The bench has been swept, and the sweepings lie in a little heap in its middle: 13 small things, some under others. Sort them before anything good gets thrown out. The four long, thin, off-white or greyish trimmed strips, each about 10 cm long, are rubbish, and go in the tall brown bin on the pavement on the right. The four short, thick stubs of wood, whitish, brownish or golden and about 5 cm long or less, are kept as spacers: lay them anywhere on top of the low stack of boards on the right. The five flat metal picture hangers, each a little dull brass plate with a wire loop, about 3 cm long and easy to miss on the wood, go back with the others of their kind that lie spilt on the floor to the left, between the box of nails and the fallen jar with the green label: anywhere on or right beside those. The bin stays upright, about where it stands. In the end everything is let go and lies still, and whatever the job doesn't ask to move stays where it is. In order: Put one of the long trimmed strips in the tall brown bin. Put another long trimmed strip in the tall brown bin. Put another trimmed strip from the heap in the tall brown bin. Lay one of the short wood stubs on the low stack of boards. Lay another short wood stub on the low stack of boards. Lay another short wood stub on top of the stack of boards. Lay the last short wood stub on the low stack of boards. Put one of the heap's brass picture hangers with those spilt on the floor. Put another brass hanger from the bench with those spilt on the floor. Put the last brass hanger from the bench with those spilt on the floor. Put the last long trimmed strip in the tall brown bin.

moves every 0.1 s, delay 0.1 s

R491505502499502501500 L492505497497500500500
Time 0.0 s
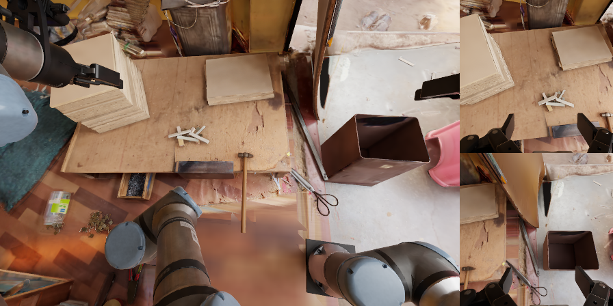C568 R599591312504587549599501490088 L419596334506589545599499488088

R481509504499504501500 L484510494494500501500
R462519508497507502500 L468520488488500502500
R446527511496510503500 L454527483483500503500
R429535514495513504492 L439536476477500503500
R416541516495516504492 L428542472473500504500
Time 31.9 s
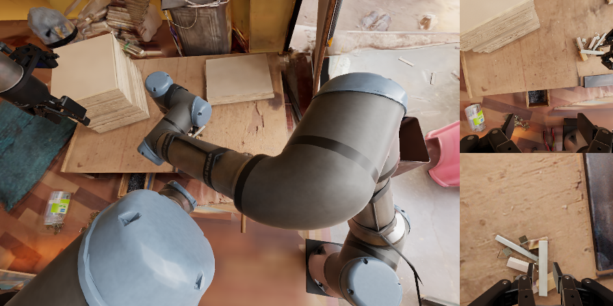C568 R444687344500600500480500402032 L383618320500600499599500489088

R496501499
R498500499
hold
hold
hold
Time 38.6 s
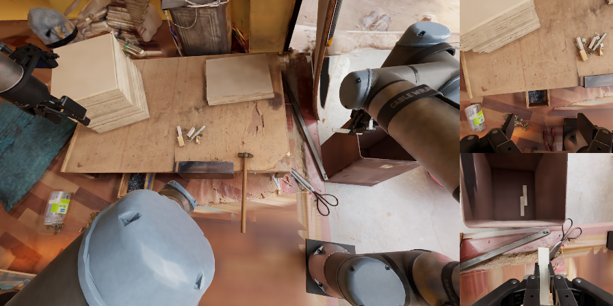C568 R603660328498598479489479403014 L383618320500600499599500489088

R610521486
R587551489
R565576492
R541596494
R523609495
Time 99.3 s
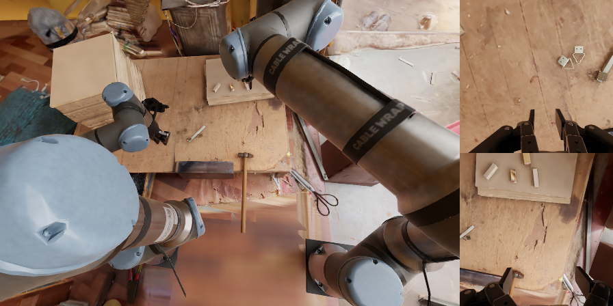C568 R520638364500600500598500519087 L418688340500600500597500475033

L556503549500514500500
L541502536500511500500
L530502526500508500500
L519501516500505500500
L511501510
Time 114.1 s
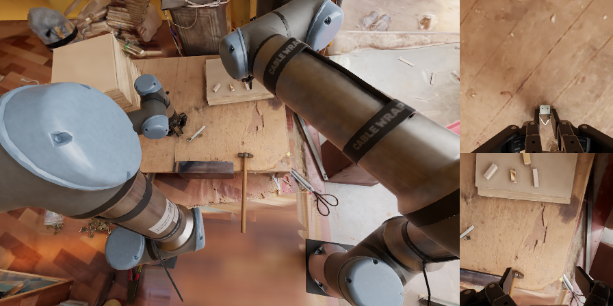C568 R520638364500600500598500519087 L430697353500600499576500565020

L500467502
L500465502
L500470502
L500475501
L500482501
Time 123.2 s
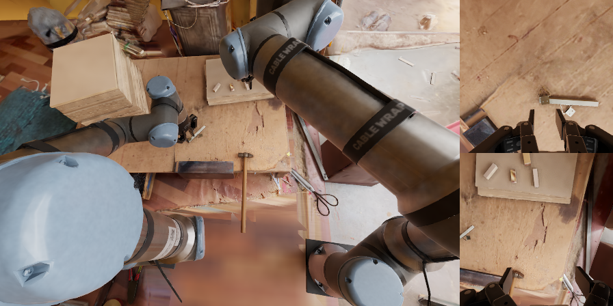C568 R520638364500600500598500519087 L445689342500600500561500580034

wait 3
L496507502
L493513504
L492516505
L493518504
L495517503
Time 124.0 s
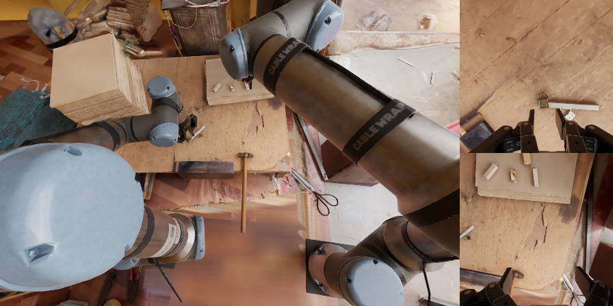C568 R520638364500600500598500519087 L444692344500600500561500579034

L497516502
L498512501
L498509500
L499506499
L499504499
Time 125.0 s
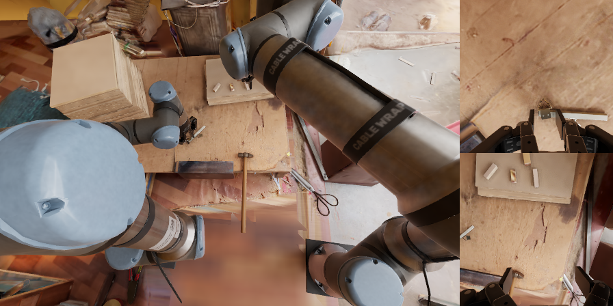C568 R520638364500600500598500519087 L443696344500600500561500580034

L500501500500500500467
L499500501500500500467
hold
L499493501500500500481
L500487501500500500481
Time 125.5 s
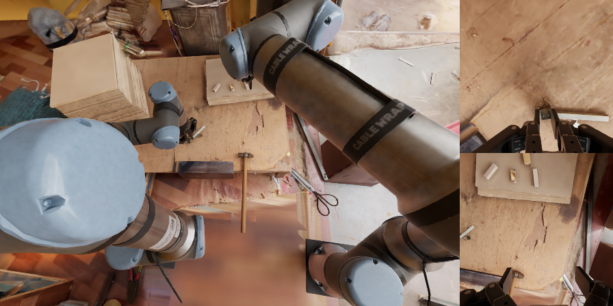C568 R520638364500600500598500519087 L443697344500600500561500580020

L500476501500500500481
L500466502
L500466501
L500469501
L500477501
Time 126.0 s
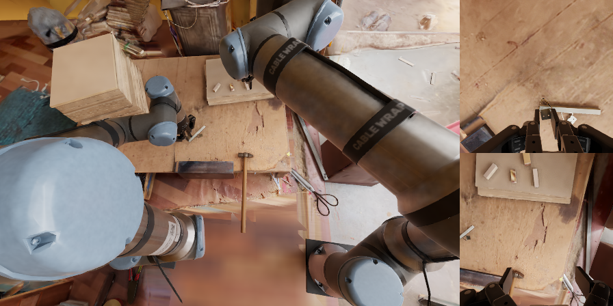C568 R520638364500600500598500519087 L443689344500600499561501580020

L500485501
L500491501
L500495501
L500496501
L500497502
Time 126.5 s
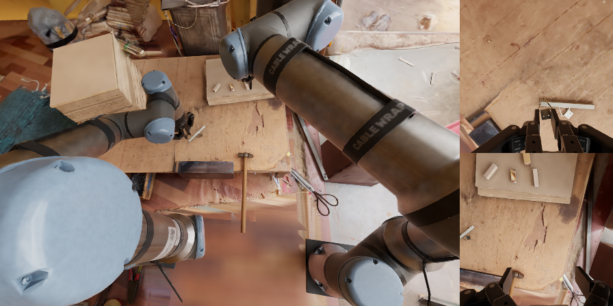C568 R520638364500600500598500519087 L443686344500600499561501580020

L500498502
hold
hold
hold
hold
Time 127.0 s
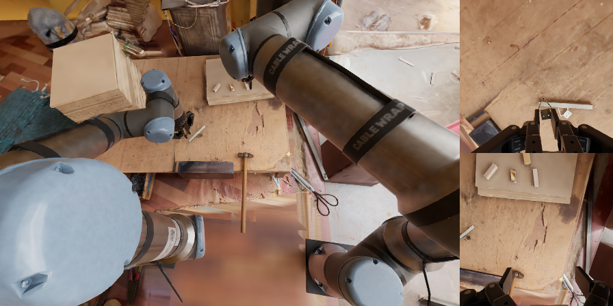C568 R520638364500600500598500519087 L443686344500600500561500580020

hold
L492500492
L483500485
L465500470
L450501457
L434501444
L424501434
L417501428
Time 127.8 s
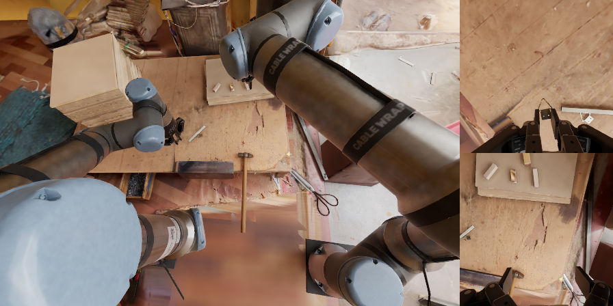C568 R520638364500600500598500519087 L429685333500600500561500580020

L414501424
L413501423
L413502422
L413502422
L413502421
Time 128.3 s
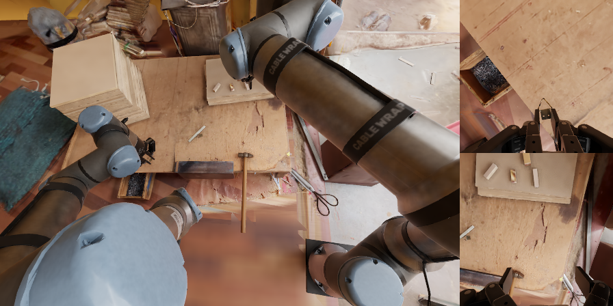C568 R520638364500600500598500519087 L402685311500600500561500580020

L412501421
L412501421
L412501421
L412501421
L413506422
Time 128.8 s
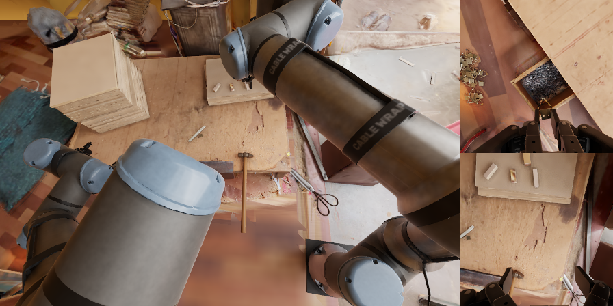C568 R520638364500600500598500519087 L375685288500600500561500580020

L412511422
L416527426
L421543430
L435565442
L448581454
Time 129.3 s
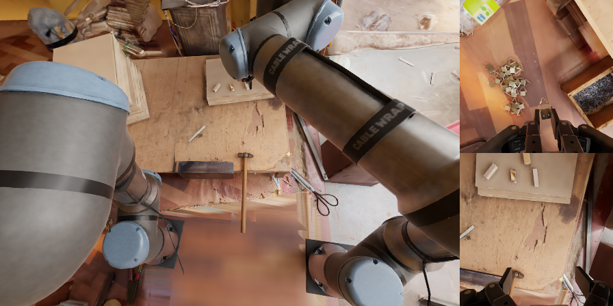C568 R520638364500600500598500519087 L350692266500600500561500580020

L465585469
L480584480
L491570489
L497557495
L501543498
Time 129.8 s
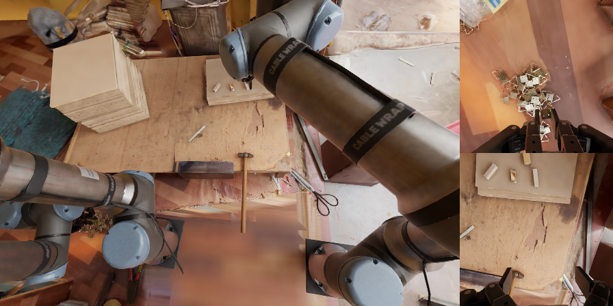C568 R520638364500600500598500519087 L341715258500600500561500580020

L502532499
L502521500501500500514
L501513501501500500513
L501507501501500500513
L501504501500500500513
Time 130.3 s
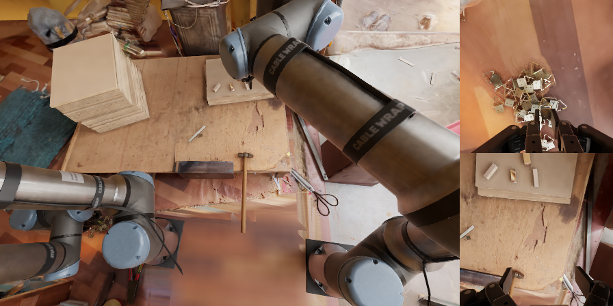C568 R520638364500600500598500519087 L340723258499600500561500580026

L501502500500500500507
L502501500
L502501500
hold
hold
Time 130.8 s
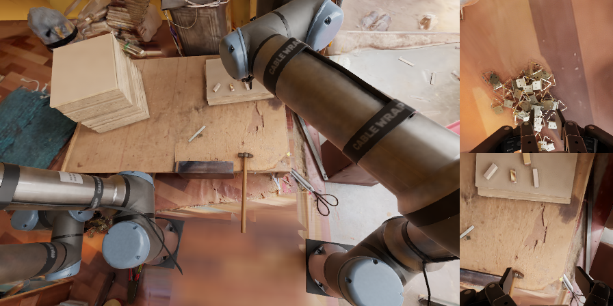C568 R520638364500600500598500519087 L341723258499600500561500580033

hold
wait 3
L499489500
L499478500
L500456500
L500437500
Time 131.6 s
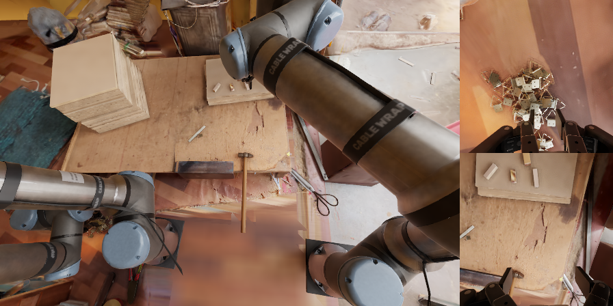C568 R520638364500600500598500519087 L341720259500600500561500580033

L507418506
L515406511
L533409525
L549416536
L566438549
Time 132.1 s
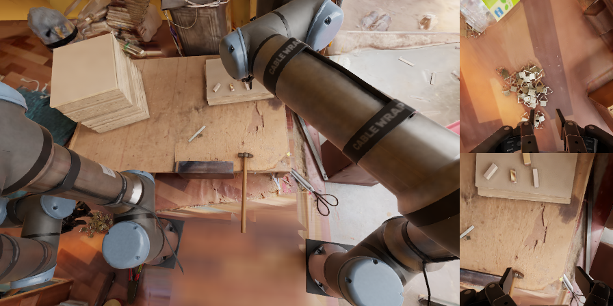C568 R520638364500600500598500519087 L344698261500600500561500580033

L578457557
L586476563
L591490566
L592498567
L593502567
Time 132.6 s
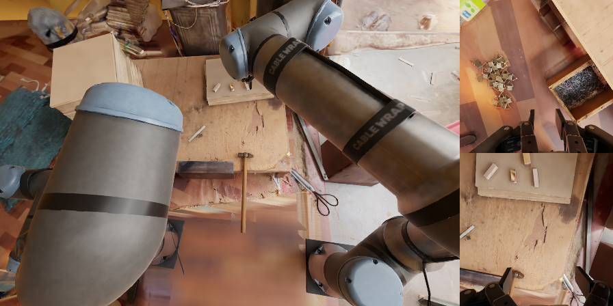C568 R520638364500600500598500519087 L369685281499600500561500580033

L594503567
L594504567
L595504567
L595504568
L594503569
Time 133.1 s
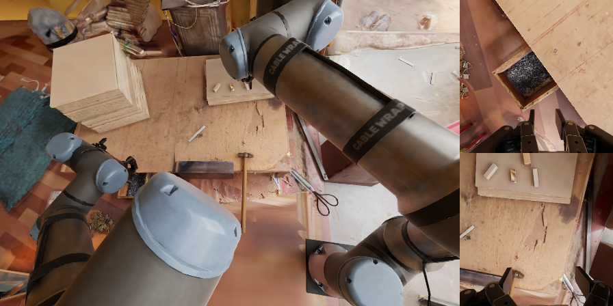C568 R520638364500600500598500519087 L397687301500600500561500580033

L594504569
L594504569
L595504569
L595504570
L596504570
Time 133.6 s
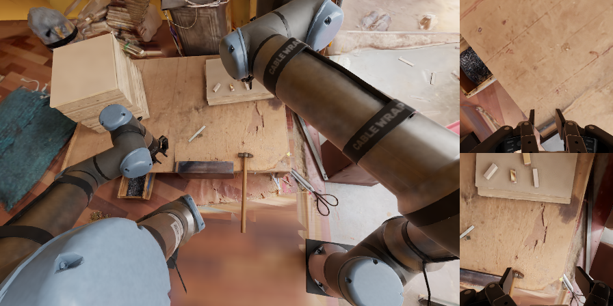C568 R520638364500600500598500519087 L424688322499600500561500580033

L591504567
L587505563500499500500
L574504553
L562503545
L546502533
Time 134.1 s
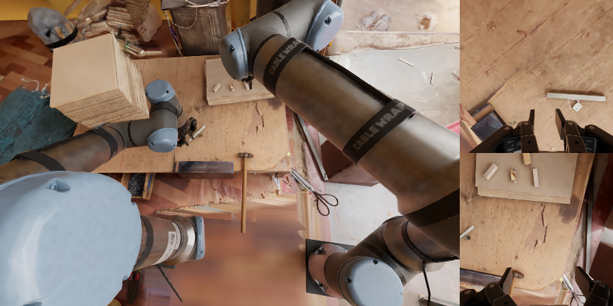C568 R520638364500600500598500519087 L447689340499600500560501580033

L534502524
L521501515
L513501509
L507500505
L504500503
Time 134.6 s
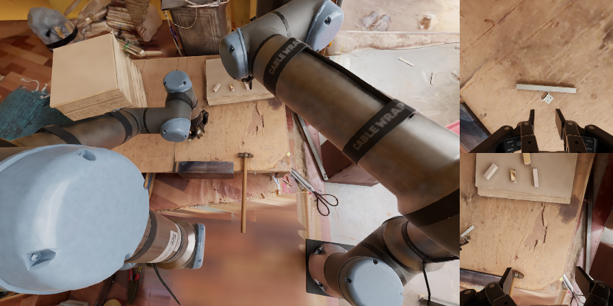C568 R520638364500600500598500519087 L457689347499600500560501580033

L502500502
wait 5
L499505501500495500500
L498510503500489500500
L497514504501486500500
L496517504500483500500
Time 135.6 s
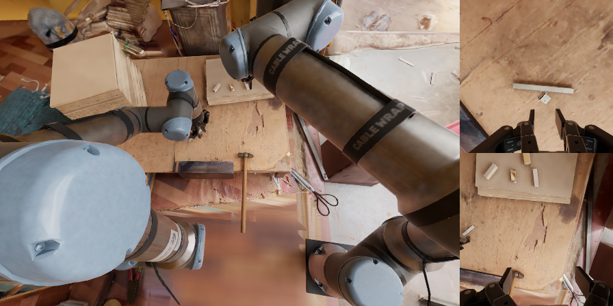C568 R520638364500600500598500519087 L457691348499600500556500583033

L496517503500486500500
L496517502500490500500
L497515501500494500500
L498514500500497500500
L498511500
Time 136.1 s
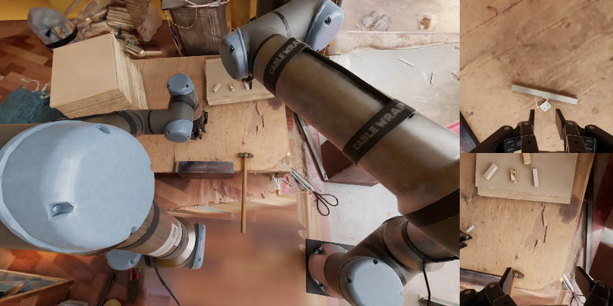C568 R520638364500600500598500519087 L456695349499600500546500589033

L499508499
L499506499
L499504499
L499503499
L499503499
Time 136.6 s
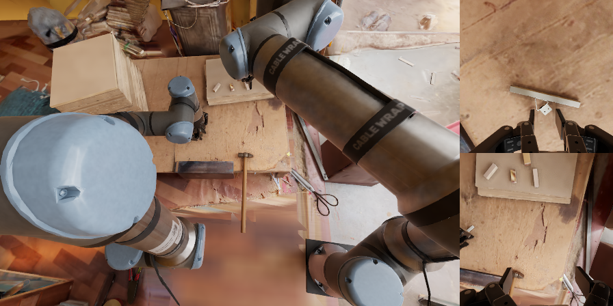C568 R520638364500600500598500519087 L456697349499600500546500589033

L499503499
L499502499
L499502499500500500467
L499501500500500500468
L498500500500500500468
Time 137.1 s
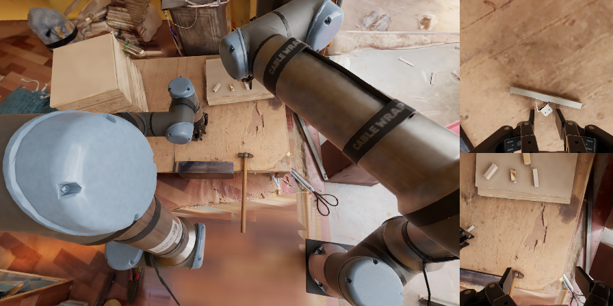C568 R520638364500600500598500519087 L456698349499600500546500589032

hold
L499495500500500500479
L499491500500500500479
L500481500500500500479
L500472501
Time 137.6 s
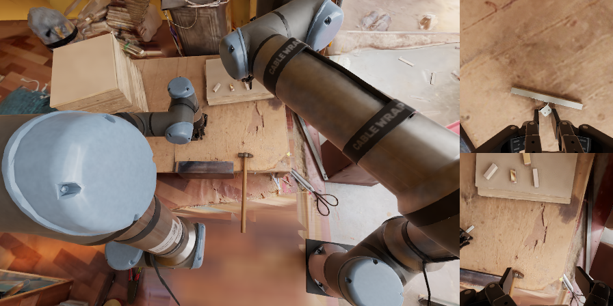C568 R520638364500600500598500519087 L456697348499600500546500589021

L500467502
L500465501
L500470501
L500475501
L500483501
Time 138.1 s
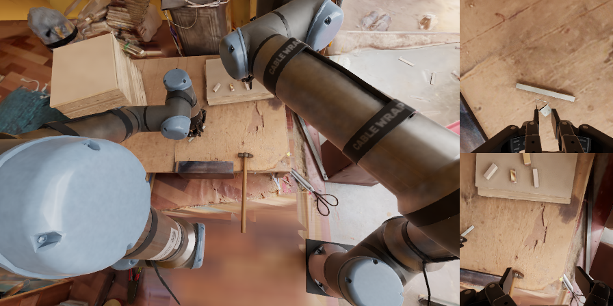C568 R520638364500600500598500519087 L456689348499600500546500589021

L500489501
L500493501
L500495501
L500497501
L500497501
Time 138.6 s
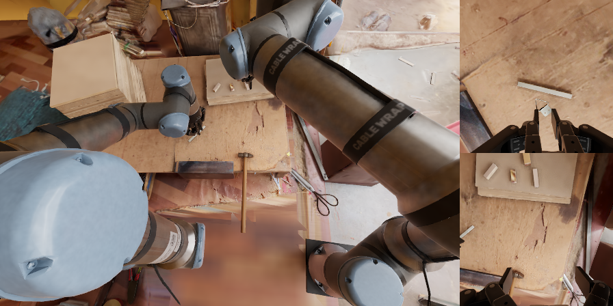C568 R520638364500600500598500519087 L456686348499600500546500589021

hold
hold
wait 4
L491501493
L482501487
L463501472
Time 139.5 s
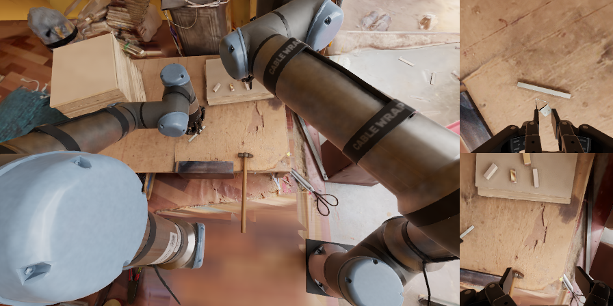C568 R520638364500600500598500519087 L455685348499600500546500589021

L447501460
L431501448
L420501439
L413501434
L409501430
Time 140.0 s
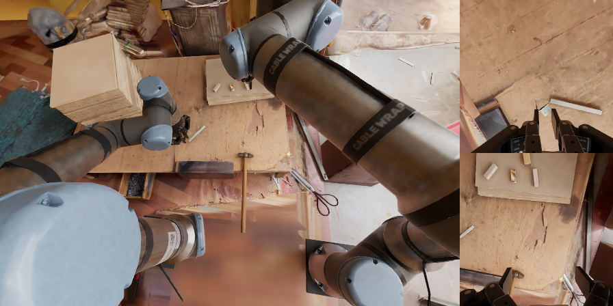C568 R520638364500600500598500519087 L438685337499600500546500589021

L408501428
L408501427
L408502427
L408502427
L408502427
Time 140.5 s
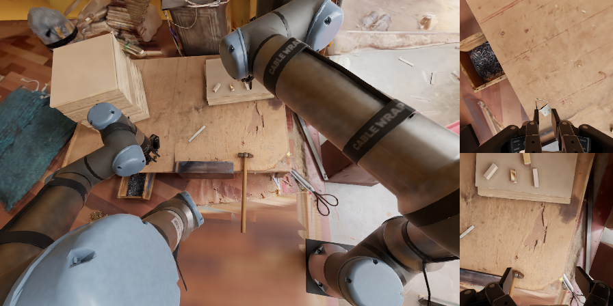C568 R520638364500600500598500519087 L407685314499600501546500589021

L408502427
L408501426
L408501426
L407501426
L407501426
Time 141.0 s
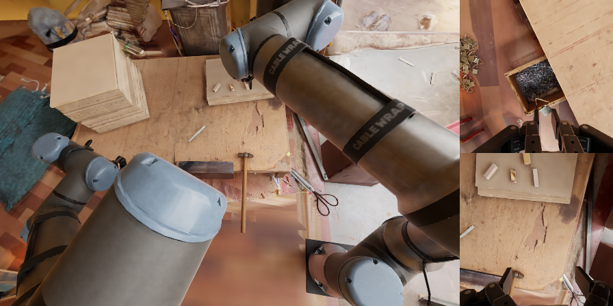C568 R520638364500600500598500519087 L379685292499600500546500589021

L407506427
L406509427
L411527431
L416542435
L431564446
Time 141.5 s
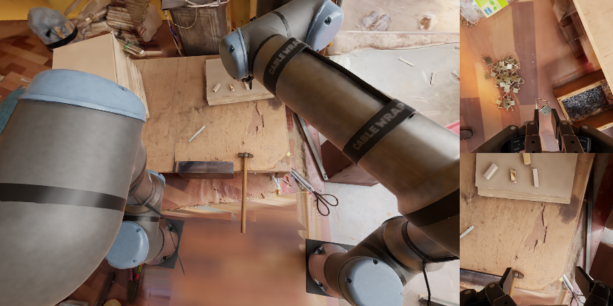C568 R520638364500600500598500519087 L351689271499600500546500589021

L444582456
L463585470
L477584481
L490571490
L496558495
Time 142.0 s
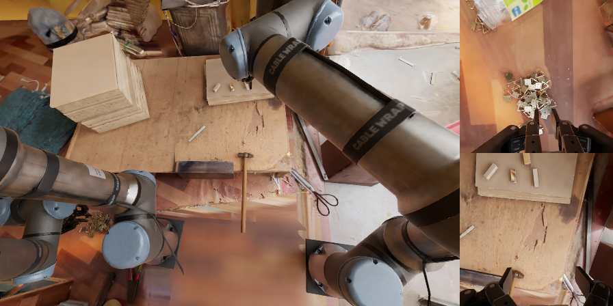C568 R520638364500600500598500519087 L337709261499600500546500589021

L500543498
L501533499
L501521500500500499514
L501513501500500499513
L501508501500500499513
